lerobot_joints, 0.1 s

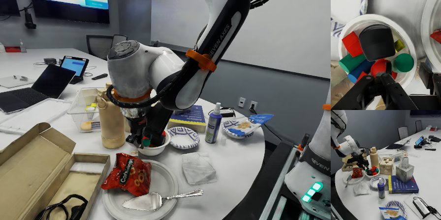R joints 21 22 14 -127 -43 139 45, 463 262 84, 18 -31 -93, -37 86 -36, 46. Camera 75 565 446, 63 -65 -43, -70 -71 6
{"j1.pos": 21.4, "j2.pos": 21.5, "j3.pos": 14.3, "j4.pos": -126.8, "j5.pos": -42.9, "j6.pos": 138.8, "j7.pos": 45.5, "grip.pos": 52}

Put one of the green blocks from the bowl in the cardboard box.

{"j1.pos": 21.5, "j2.pos": 21.7, "j3.pos": 14.2, "j4.pos": -126.6, "j5.pos": -42.9, "j6.pos": 138.9, "j7.pos": 45.7, "grip.pos": 48}
